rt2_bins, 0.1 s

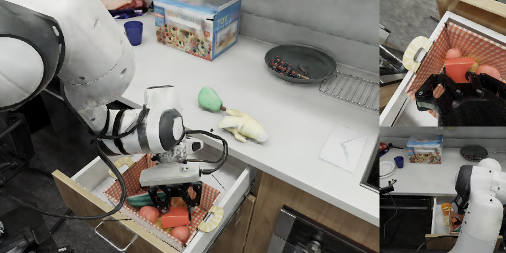R 485 -7 86, -15 -39 -91, -77 62 -14, 52. Camera 222 -388 811, 46 59 -66, 79 -61 0

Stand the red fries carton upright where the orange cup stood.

0 130 133 138 128 128 128 220
